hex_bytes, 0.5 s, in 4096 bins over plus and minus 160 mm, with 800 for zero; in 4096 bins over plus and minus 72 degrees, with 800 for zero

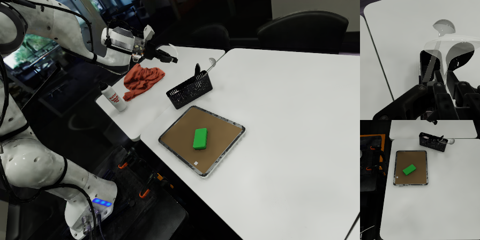R -197 376 868, 66 73 19, 28 0 -96, 13. Camera 642, -29 64 71, 91 41 0

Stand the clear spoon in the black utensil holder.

566840A21800800800FFD
